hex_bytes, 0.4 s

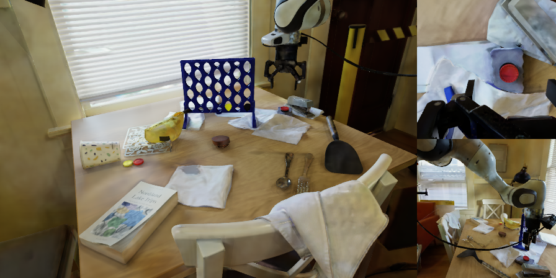R 263 341 989, 0 100 3, 92 1 -39, 85. Camera 451, -3 48 88, 100 7 0

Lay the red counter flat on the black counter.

7F97FE7C37FD807803006
